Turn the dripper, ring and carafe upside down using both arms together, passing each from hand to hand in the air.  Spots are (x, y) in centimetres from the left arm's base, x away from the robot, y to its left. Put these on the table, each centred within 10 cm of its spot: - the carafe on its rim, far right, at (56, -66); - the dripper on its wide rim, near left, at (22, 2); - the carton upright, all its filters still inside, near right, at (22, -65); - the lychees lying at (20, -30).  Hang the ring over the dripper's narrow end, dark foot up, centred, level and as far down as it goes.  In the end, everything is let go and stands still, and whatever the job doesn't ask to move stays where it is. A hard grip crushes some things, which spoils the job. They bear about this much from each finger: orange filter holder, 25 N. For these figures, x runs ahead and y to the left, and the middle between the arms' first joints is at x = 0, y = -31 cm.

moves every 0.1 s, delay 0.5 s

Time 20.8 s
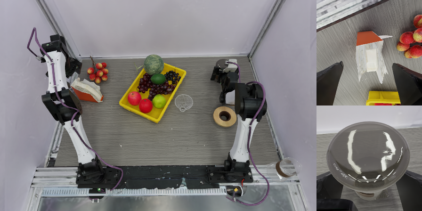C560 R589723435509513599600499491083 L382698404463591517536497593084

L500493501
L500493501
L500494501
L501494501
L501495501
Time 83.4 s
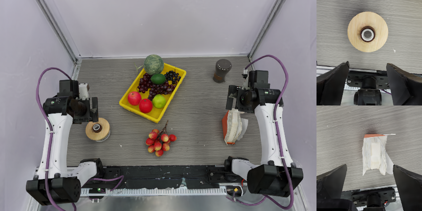C560 R584689352509587549599499483083 L419688343494591542599502510064

done
